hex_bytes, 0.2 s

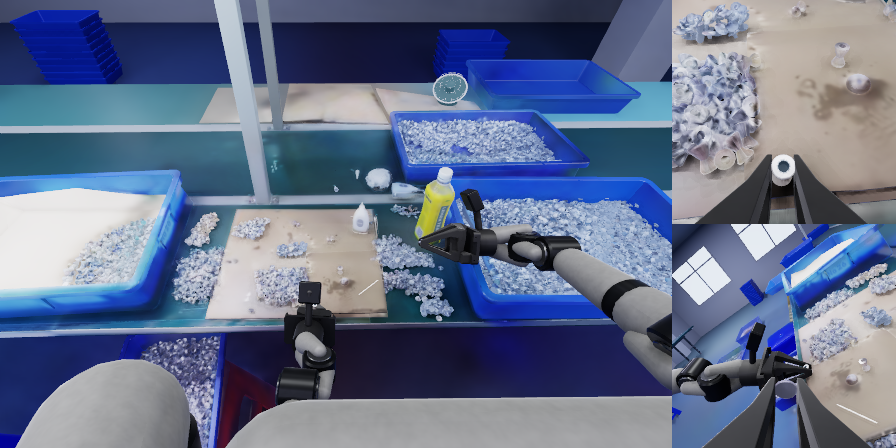R 186 508 452, -100 0 -1, -1 57 82, 13. L -44 664 394, 6 47 88, 100 0 -6, 13. Base. Camera 691, 0 71 70, 100 -1 0

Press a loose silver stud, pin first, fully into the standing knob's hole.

800800800800800800FFF8047E67FE802741813E85800800800
